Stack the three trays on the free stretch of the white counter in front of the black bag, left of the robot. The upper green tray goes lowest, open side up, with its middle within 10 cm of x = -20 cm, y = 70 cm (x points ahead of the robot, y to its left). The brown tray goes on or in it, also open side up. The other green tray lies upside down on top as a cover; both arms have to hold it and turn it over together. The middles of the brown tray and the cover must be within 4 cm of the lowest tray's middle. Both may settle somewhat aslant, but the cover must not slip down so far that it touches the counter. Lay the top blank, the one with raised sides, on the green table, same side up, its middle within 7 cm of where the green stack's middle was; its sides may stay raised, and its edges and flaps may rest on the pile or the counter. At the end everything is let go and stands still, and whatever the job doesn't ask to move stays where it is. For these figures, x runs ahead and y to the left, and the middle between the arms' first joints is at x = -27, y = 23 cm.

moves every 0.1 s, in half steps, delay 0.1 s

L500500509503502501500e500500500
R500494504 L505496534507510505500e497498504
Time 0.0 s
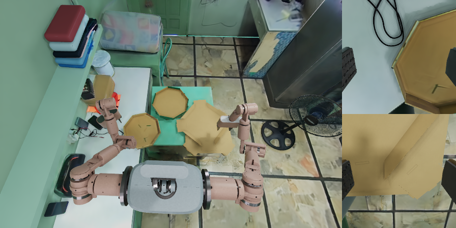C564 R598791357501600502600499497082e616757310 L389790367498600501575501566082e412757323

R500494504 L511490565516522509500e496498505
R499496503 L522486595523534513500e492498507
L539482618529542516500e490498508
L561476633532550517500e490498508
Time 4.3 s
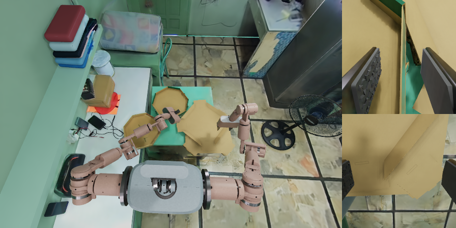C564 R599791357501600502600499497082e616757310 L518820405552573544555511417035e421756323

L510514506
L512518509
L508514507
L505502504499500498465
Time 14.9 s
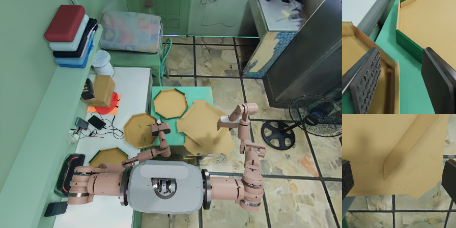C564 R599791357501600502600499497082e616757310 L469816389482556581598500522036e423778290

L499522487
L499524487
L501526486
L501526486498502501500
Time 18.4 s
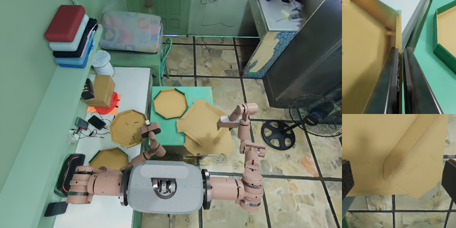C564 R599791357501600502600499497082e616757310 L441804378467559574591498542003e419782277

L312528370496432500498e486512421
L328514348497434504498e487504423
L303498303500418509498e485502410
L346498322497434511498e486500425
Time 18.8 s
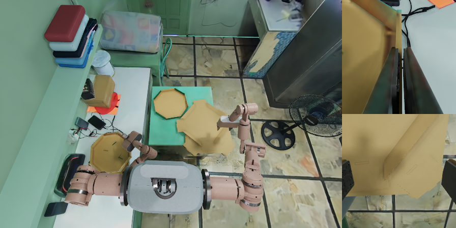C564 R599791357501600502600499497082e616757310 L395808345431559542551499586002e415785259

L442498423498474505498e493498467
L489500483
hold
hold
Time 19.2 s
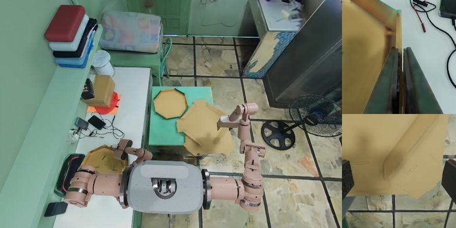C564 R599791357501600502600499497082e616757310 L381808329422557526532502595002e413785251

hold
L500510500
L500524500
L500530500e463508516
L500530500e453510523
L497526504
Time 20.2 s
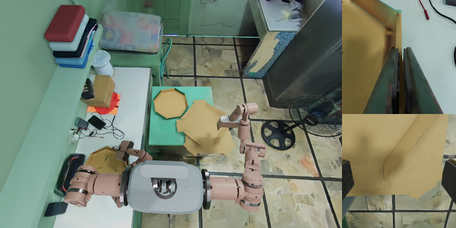C564 R599791357501600502600499497082e616757310 L382818329422557526532500595003e405787253

L498508501
L500504500500500500520
L500502500500500500520e490502508
L500500500500500500510e490502508
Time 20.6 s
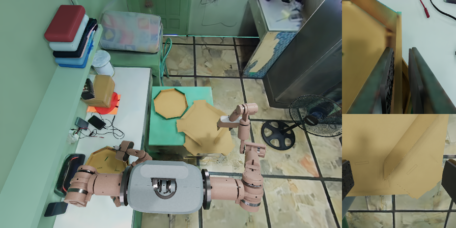C564 R599791357501600502600499497082e616757310 L381819329422557526532501595017e403787255

hold
hold
hold
L505478497500500500540
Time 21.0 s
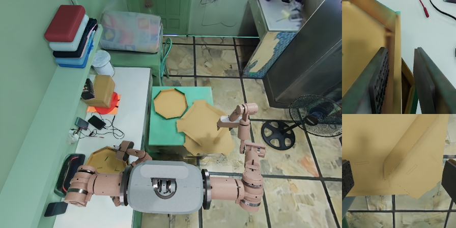C564 R599791357501600502600499497082e616757310 L381819329422557526533501595021e402787256

L513456495500500500540
L524426494502500499537
L530406493502500499521e530498543
L519440497502498499507e518498533
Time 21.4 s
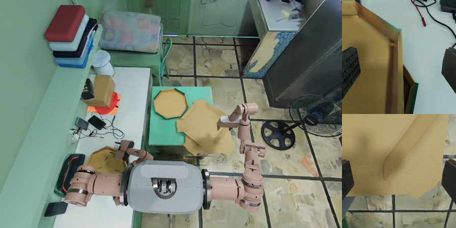C564 R599791357501600502600499497082e616757310 L384808327421556526533502594078e404787258

L505482502
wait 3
L502500504500502500500e499500498
L503502514501508502500e497500490
L506504528504516503500e495502482
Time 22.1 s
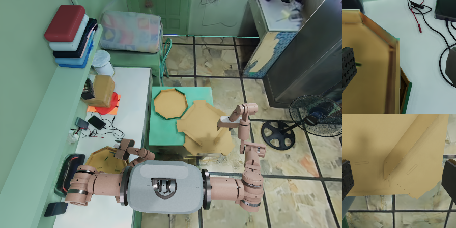C564 R599791357501600502600499497082e616757310 L386803328422557527533501594081e407787262

L511506542503524505500e490502474
L519506551504532507500e489500467
L529508557505538509500e485500460
L539508558504542511500e485500456
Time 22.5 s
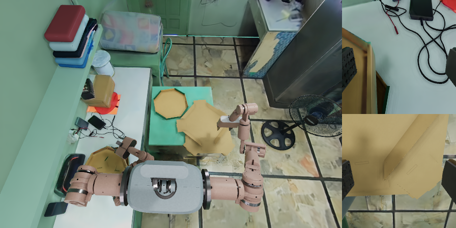C564 R599791357501600502600499497082e616757310 L390804338427553544551499586081e405787256

L551508559504546511500e486498453
L563508557504550511500e484496450
L575508550502552512500e484494450
L586510540503552514500e484492450
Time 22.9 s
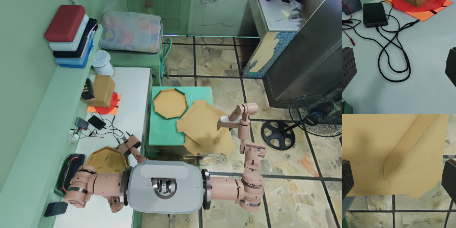C564 R599791357501600502600499497082e616757310 L401805351443545569578502563081e402786247

L593510529503552514500e484490450
L598512517502550512500e485490451
L599512505501548511500e485490456
L595514494501544511500e485490460
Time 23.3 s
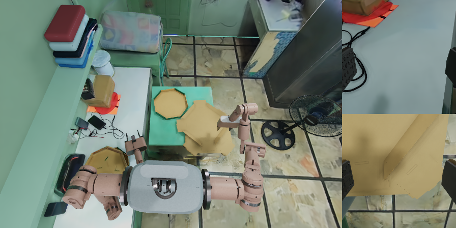C564 R599791357501600502600499497082e616757310 L421806357468539587595509530081e399785237

L585512488500538509500e488490466
L572510486501532506500e491490471
L551508486500522504500e492492477
L528508489499512503500e495496487
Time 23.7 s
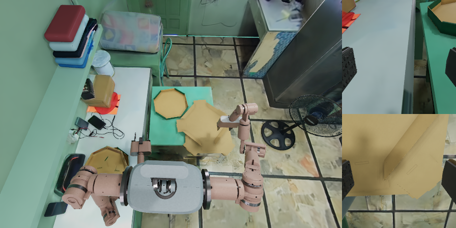C564 R599791357501600502600499497082e616757310 L437808355489537592599515505081e396783231

L511502496e497498495
hold
hold
hold
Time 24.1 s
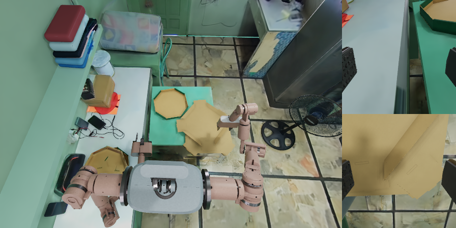C564 R599791357501600502600499497082e616757310 L440809355492537593599516502081e396782229

hold
R497500504500498500500e498500501
R490504510501492502500e495500503
R478508519502484504500e490500503
R465512528504476507500e485502506
R454516537507468508500e479502507
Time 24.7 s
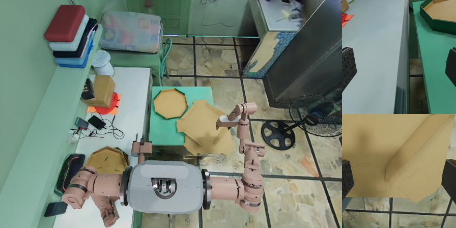C564 R596792360499600503600501505082e615757311 L440809355492537593599516502081e396782229

R444518544507462508500e475502509
R433520548509456509500e470500512
R423520551512452509500e466500512
R415522553512448509500e463498511
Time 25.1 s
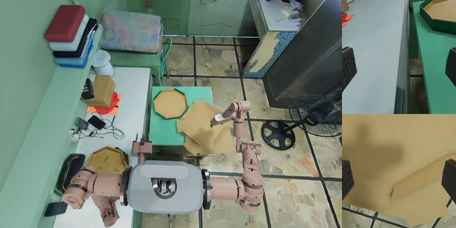C564 R584796370492599508594505535082e609757313 L440809355492537593599516502081e396782229

R407522555514446508500e460496515
R402522554515446507500e459496513
R398522551518444508500e457496512
R394520549520444507500e456496511
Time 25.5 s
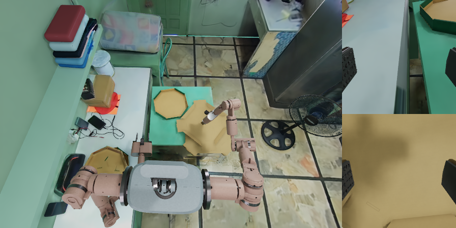C564 R566801381482597513571504570082e602756315 L440809355492537593599516502081e396782229

R394520544519444506500e457494512
R395518542521446505500e457492512
R398516538523448504500e457492510
R402514533522450502500e459492509
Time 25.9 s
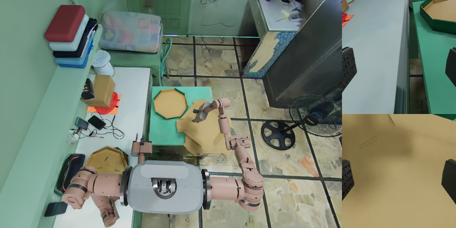C564 R545805391471594518537493593082e593755317 L440809355492537593599516502081e396782229

R406512529522454502500e461490508
R413510525521458500500e464492506
R422510520521464500500e468492504
R430508518518468499500e472494504
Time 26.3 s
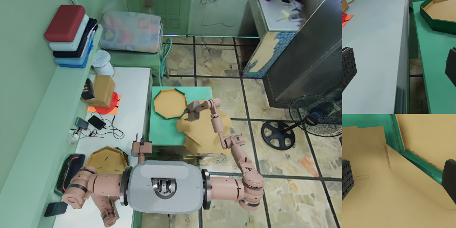C564 R526808397464591522504478597082e586754319 L440809355492537593599516502081e396782229

R442508511515472499500e477492504
R453504510513478499500e480494502
R467504507511484499500e487496501
R481502503504492500500e491496500
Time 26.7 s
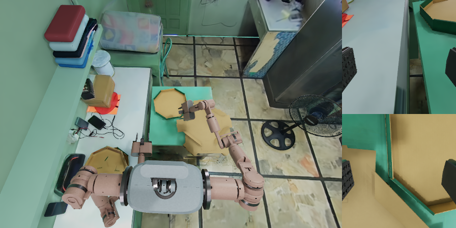C564 R516809399461588525486467593082e581753319 L440809355492537593599516502081e396782229

R492500502e496498500
hold
hold
hold
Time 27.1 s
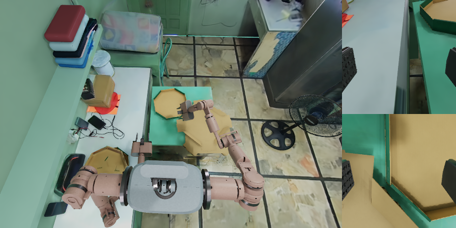C564 R514810400460588525483466593082e580752319 L440809355492537593599516502081e396782229

hold
R496510500500500500460
R492522502500500500460
R490528503500500500465
R490528503500500500478
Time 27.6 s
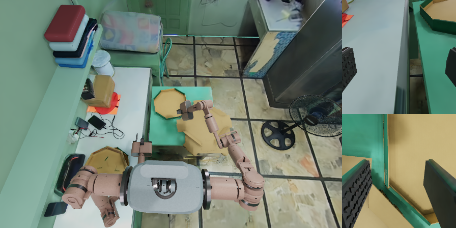C564 R512811401459588525483466592041e579752319 L440809355492537593599516502081e396782229

R490526503500500500490
R490528503
R489528504
R490526503
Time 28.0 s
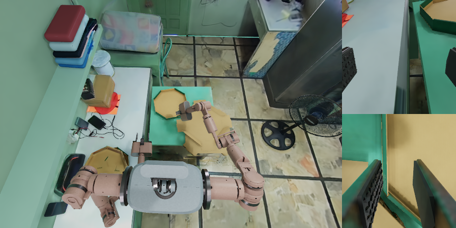C564 R510817402460588526483465592027e577752319 L440809355492537593599516502081e396782229

R489526501
R490526503
R489526504497500499500
R490526503
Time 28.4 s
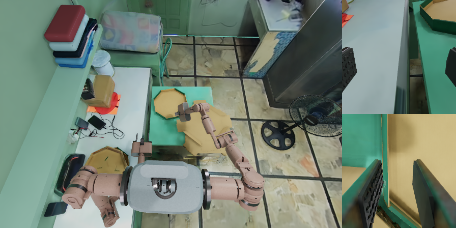C564 R509823402460588525483466593026e574752319 L440809355492537593599516502081e396782229

R488530500
R489526504
R489526504
R489524504
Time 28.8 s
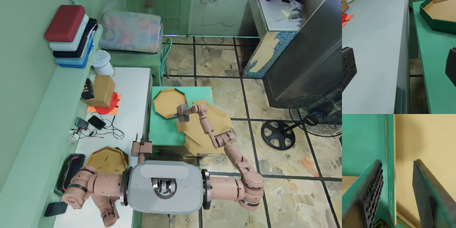C564 R507829402460588524483467593026e571750320 L440809355492537593599516502081e396782229

R490526503
R490526503
R492518502
R496506500498500501475e496484509
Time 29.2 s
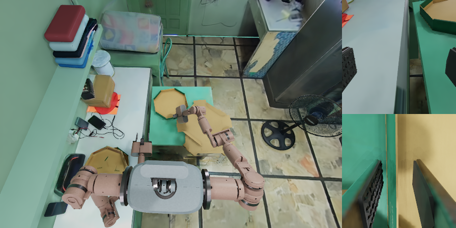C564 R505834403460588524483467593026e568748321 L440809355492537593599516502081e396782229

R498500501500500500475e502488508
R502500504502500499492
hold
hold
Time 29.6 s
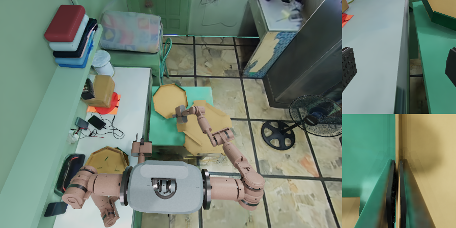C564 R504835403460588524483467593003e568746322 L440809355492537593599516502081e396782229

hold
R498482501
R498464501
R494430515
R492406523
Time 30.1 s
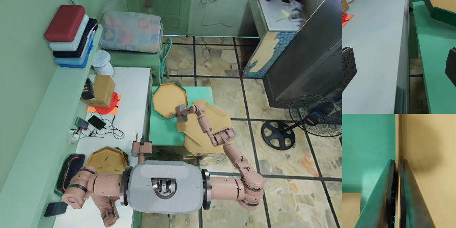C564 R504830403460589523483468593003e569746322 L440809355492537593599516502081e396782229

R493436517
R498478508
R499496503
hold
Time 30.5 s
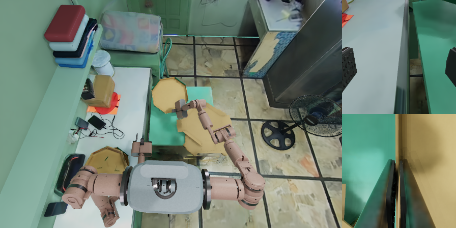C564 R503818407460588525484466593003e569742325 L440809355492537593599516502081e396782229

hold
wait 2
R506498499499496498499e505494504
R525492500502488495499e517488511
R551484497503476489499e540486515
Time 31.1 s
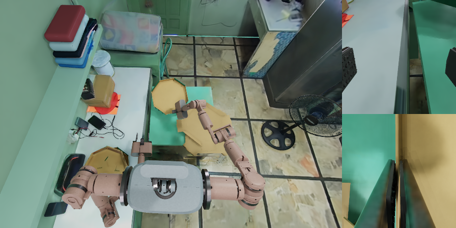C564 R504819406460589523480467592003e570741325 L440809355492537593599516502081e396782229

R580472497506464481499e558474523
R605466488505454477499e576464527
R629462477503448476499e594454526
R651460463497444474499e604444523
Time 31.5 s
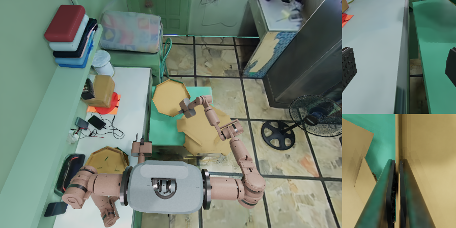C564 R520814403466593515449469581003e583736329 L440809355492537593599516502081e396782229

R669456446492442473499e608434518
R678452430486444474499e610428510
R684450415480446479499e610426501
R680444404475450484499e607426491
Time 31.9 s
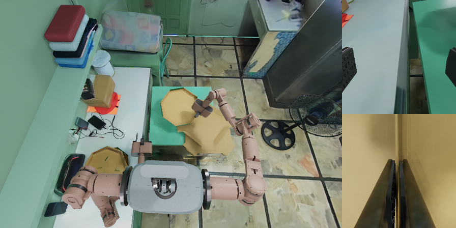C564 R553805389481598495415486551003e604723332 L440809355492537593599516502081e396782229

R666442400474456489499e598430483
R642442402474464494499e584438479
R616448411476474497499e568448479
R586458432481482499499e551460481
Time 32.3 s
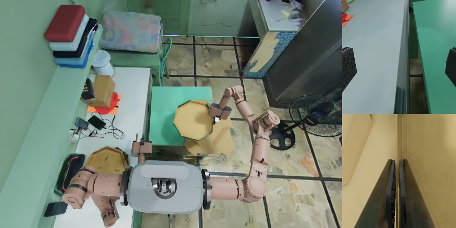C564 R584794368492596472403498523003e622711329 L440809355492537593599516502081e396782229

R551474460488490500499e530476488
R519488485e513490495
R504496498
hold
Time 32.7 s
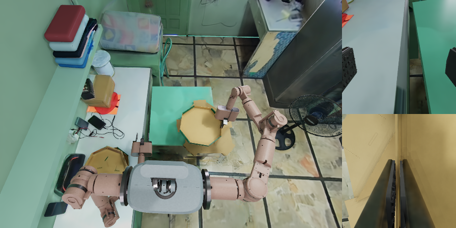C564 R594789361494593465401500517003e628706327 L440809355492537593599516502081e396782229

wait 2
L508502502501502497500e496502505
L531508510500508488500e493504513
L561514519499516478500e488508525
L588518523497522465500e482512537
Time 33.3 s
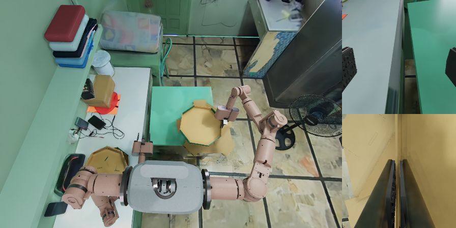C564 R594789361494593465401500517003e628706327 L444810356498537593599510498081e395783231

L608520523494526455500e477514549
L622516520490530448500e473514558
L630510513486534441500e470512566
L631502506482536437500e467510573
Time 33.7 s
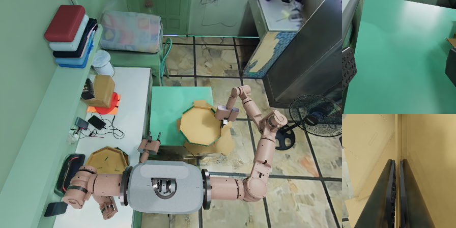C564 R594789361494593465401500517003e628706327 L468814359530537588594474479081e390785241

L623492496477536437500e465508578
L611478490472534436500e466504583
L591466487465532437500e464500584
L572454486465532440500e465494581
